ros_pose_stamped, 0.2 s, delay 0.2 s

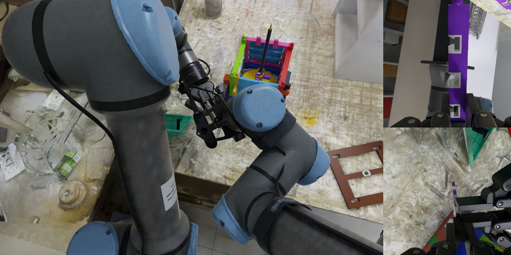R 387 70 243, 32 27 -91, 71 57 41, 11. L 404 94 207, -73 -62 -28, 67 -73 -13, 16. Camera 91 7 885, 36 21 -91, 23 -96 -13
right_pose: {position: {x: 0.3873, y: 0.0703, z: 0.2428}, orientation: {x: 0.420, y: 0.882, z: 0.193, w: 0.086}}
right_gripper: {position: 0.0114}
left_pose: {position: {x: 0.4038, y: 0.0945, z: 0.2073}, orientation: {x: 0.731, y: 0.329, z: -0.574, w: 0.167}}
left_gripper: {position: 0.0161}

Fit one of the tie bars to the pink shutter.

right_gripper: {position: 0.0001}
left_pose: {position: {x: 0.4039, y: 0.0945, z: 0.2072}, orientation: {x: 0.731, y: 0.329, z: -0.574, w: 0.167}}
left_gripper: {position: 0.0030}
